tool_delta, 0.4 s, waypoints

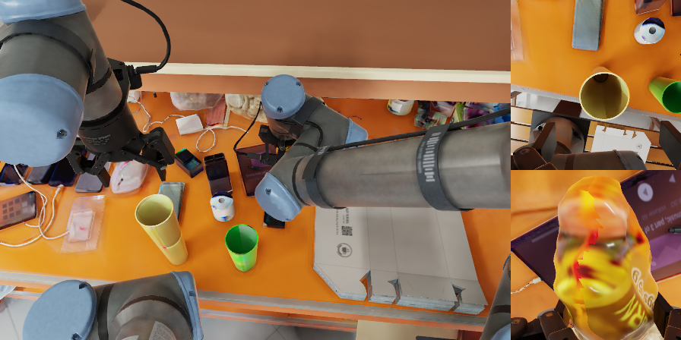R 60 666 591, 11 90 41, -97 0 26, 69. L -222 460 345, 0 100 2, 99 0 10, 88. Camera 769, -4 79 61, 100 5 0

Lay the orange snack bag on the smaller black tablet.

R505519524501500502499 L500500500500500500499
